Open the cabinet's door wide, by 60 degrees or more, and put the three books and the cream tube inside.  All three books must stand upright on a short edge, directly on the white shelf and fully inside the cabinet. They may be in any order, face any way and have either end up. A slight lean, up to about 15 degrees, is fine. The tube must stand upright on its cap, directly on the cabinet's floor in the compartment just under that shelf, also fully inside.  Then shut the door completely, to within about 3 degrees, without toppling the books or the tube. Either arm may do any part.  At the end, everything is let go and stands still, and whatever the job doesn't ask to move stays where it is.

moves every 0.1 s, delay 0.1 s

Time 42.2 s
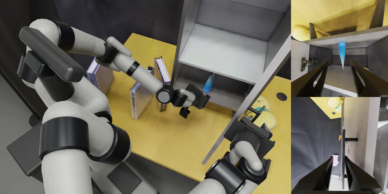C557 R580637320561535571424500565032e483603239 L572713396558555560428500569061e467650403

L501502491
L500502494500500499500
L500501494
L500502492
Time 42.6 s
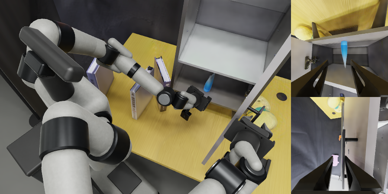C557 R580637320561535571424500565032e483603239 L572713394559554561428501569061e468651402

L501502492501500500500
L501502492
L499503493
L499502495
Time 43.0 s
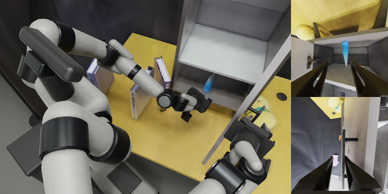C557 R580637320561535571424500565032e483603239 L573713392559553561428500569061e468651401

L499502497
L499502497
L499502497
L499502498
hold
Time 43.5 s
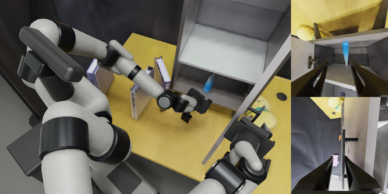C557 R580637320561535571424500565032e483603239 L572713391559553561428500569061e468652401

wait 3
L495505499e498502501
L482517496497500504500e490506506
L462533491492501510500e479510512
L441547487488502515500e467513519
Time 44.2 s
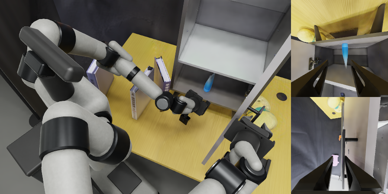C557 R580637320561535571424500565032e483603239 L567718389557558558428500570061e464654403

L422555481486503518500e457515521
L407555473483503521500e450514521
L398547465481503522500e446511519
L397535460480502521500e444508516
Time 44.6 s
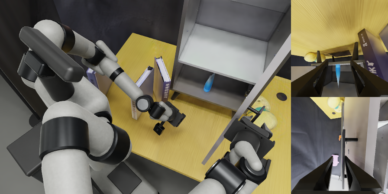C557 R580637320561535571424500565032e483603239 L533738378540582540433497574061e448658410

L400522458480502520500e446504512
L409510458481501519500e450500509
L423500463483501516500e457497506
L443495470487500511500e467496504
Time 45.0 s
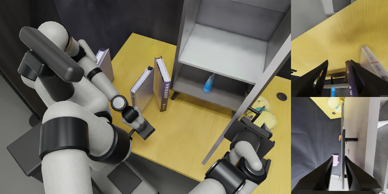C557 R580637320561535571424500565032e483603239 L497743361518597516435500576061e431660414

L464495482492500507500e479496502
L484497493496500503500e491498501
L496498500
hold
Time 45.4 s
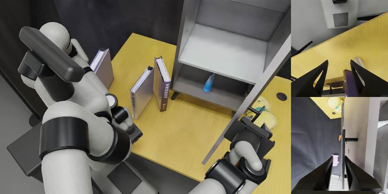C557 R580637320561535571424500565032e483603239 L488742357512599510435500576061e424659415

L500498499
L500498499
hold
hold
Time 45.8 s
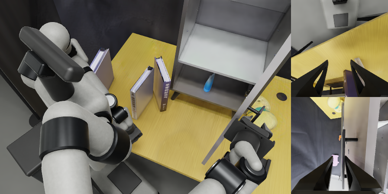C557 R580637320561535571424500565032e483603239 L488742357512599509435501576061e423659415

hold
L497501504501499500500e498498501
L488506516503495500500e491492503
L475512534507490499500e481483506
L460514551510486498500e472474508
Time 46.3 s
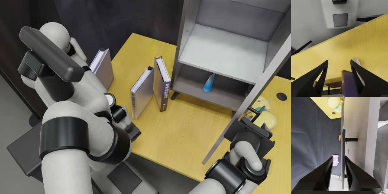C557 R580637320561535571424500565032e483603239 L484744362512599512430499572061e419655416

L449511563513484496500e465465507
L443502572515482494500e461459505
L439492573516482493500e460455500
L439481570517483492500e461453495
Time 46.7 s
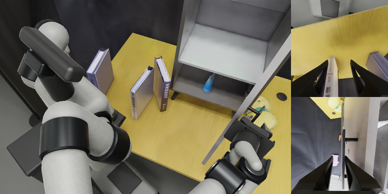C557 R580637320561535571424500565032e483603239 L462746388514593533415494552061e406641418

L442472561516485490500e463455491
L447467551515487490500e468458487
L455466541514489491500e474464486
L467471529511492493500e481473487
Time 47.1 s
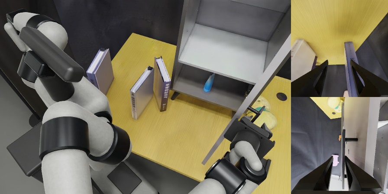C557 R580637320561535571424500565032e483603239 L442734408518583554406498535061e394626415

L481481517507495495500e488484492
L493491507503498498500e495493496
L500497502
hold
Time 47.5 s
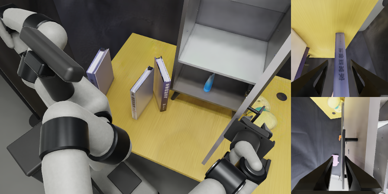C557 R580637320561535571424500565032e483603239 L437730413519579559405500530061e390621412

hold
hold
L501502505503500499516
L501506510505500498516
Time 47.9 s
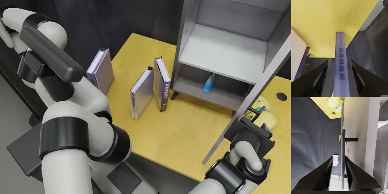C557 R580637320561535571424500565032e483603239 L438729413519578560405501530068e390622412

L500510512506500498509
L501510513506500499500e499518501
L503507510505501499500e496514500
L498507509505500500500
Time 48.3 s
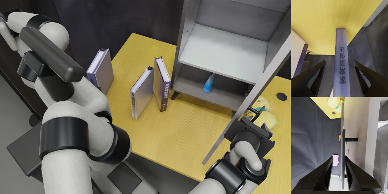C557 R580637320561535571424500565032e483603239 L441731419523572566405503531076e391627413

L495508509505499500500
L501507515507499499500
L507504513506500498500
L505505511506500498500
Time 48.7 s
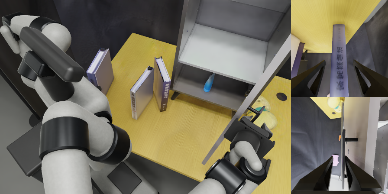C557 R580637320561535571424500565032e483603239 L439734422523567571405500530076e392631414

L504505513506500498500
L506506514507500498500
L506505512506500498500
L505505511505500498500
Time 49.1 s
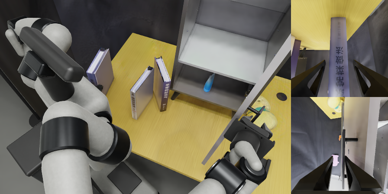C557 R580637320561535571424500565032e483603239 L440735427524560576405500530076e394636414

L505505513506500498500
L505505515507500498500
L505505510505500498500
L503503504502500499460e510507503
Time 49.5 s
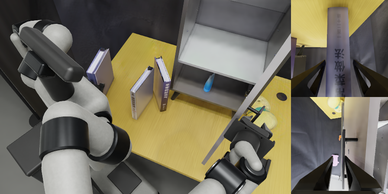C557 R580637320561535571424500565032e483603239 L442737432526553580405500531076e395639415

L502501502501500499460e509503503
L503499503501500499460
L502500503501499500460
L502500503501499500460
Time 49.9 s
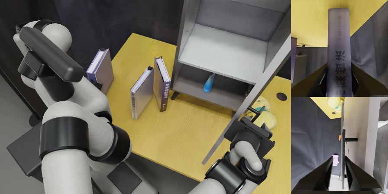C557 R580637320561535571424500565032e483603239 L442737431526554580405500531045e397640415

L502500503501500500460
L501494503
L501488504
L502482506
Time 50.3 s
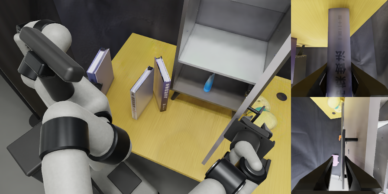C557 R580637320561535571424500565032e483603239 L442737432526554580405499531045e397639415

L502478507
L504477508502501497490
L505481507502501497490
L504483507
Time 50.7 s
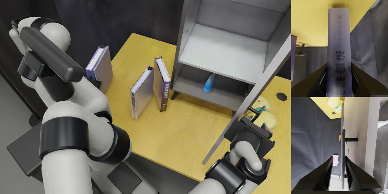C557 R580637320561535571424500565032e483603239 L441732432526554580405499532045e395634415

L505481508501502499490
L505478510502502498490
L505477512503502497490
L505478511502502498490
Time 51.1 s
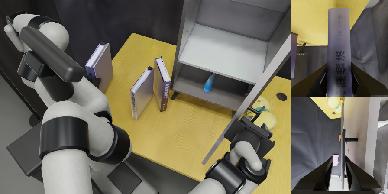C557 R580637320561535571424500565032e483603239 L441727434528554580406499534045e394628415

L505478509501502498490
L504480509502501498490
L504480510502501497490
L505480509502502498490
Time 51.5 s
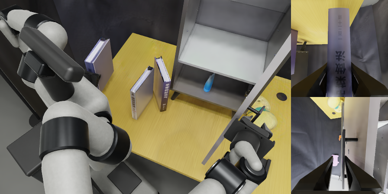C557 R580637320561535571424500565032e483603239 L442722436529555578407498536045e391622413

L506477509502502498490
L506476511502502497490
L506476511502502497490
L505477511502502497490
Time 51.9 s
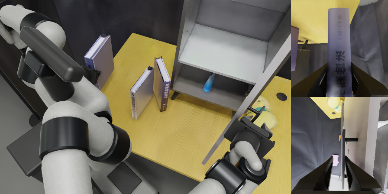C557 R580637320561535571424500565032e483603239 L442717437532555577408498539045e389616411

L505480509502501497490
L506479509503501497490
L506478509502501498490e488486488
L506476510502502497490e487484486
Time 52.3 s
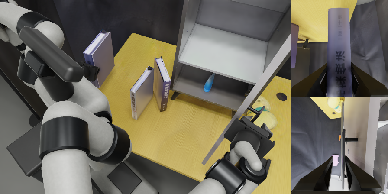C557 R580637320561535571424500565032e483603239 L442713439533556576409498541045e386611408

L505475511503502497490
L504476510503502498490
L507474512503502497490
L509475512504502496490
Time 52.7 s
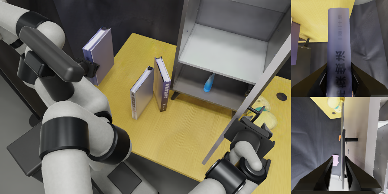C557 R580637320561535571424500565032e483603239 L442708440535557575410499544045e382606404

L508475512504502497490
L508474512503502497490
L510472513503502496490
L509470515504502496490
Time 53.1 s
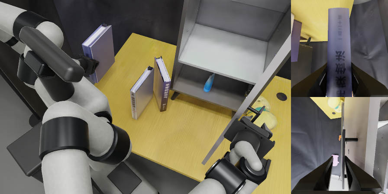C557 R580637320561535571424500565032e483603239 L442703442537557573411499545045e380602399

L509471514504502496490
L509471513504502497490
L509474513505502497490
L509473512505502496490
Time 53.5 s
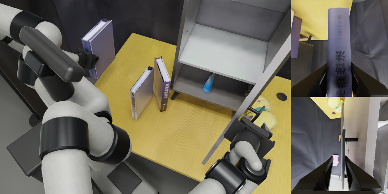C557 R580637320561535571424500565032e483603239 L443698444539557573412499548045e378598395

L509473512504502496490
L509471512504502497490
L509469514504503497490
L509469514504503496490
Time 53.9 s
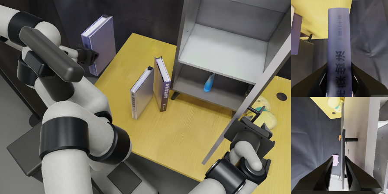C557 R580637320561535571424500565032e483603239 L444693445541557571413499550045e376595391

L508473512505502496490
L508480509505501497490
L508485507504501497490
L509485506504501497490
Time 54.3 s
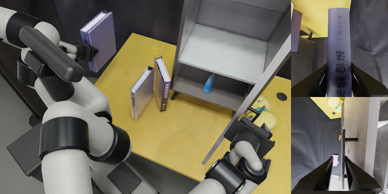C557 R580637320561535571424500565032e483603239 L443690447541557571414500550045e375594388

L509484507504501497490
L509485507504501497490
L507488506503501498490
L503493502
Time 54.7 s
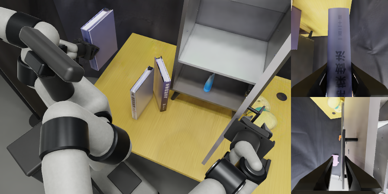C557 R580637320561535571424500565032e483603239 L445687448543554572414500551045e375594388

L502497501
L501498501
hold
hold
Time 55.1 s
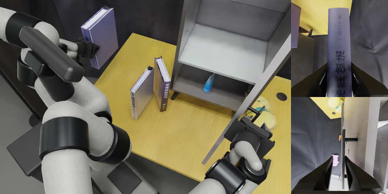C557 R580637320561535571424500565032e483603239 L446686449543553572414500551045e375593388

hold
L510496497500503498490e500501501
L535485489500513495490e500502501
L568469475500526492490e499503502
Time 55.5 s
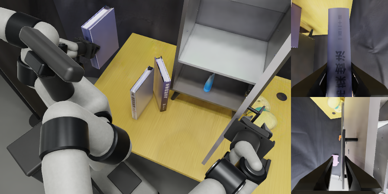C557 R580637320561535571424500565032e483603239 L449685448548553570417502556045e375593388

L592453456501538490490e500503504
L598442438503545491490e502502504
L584442425504547494490e504499504
L561450420504544499490e505496502
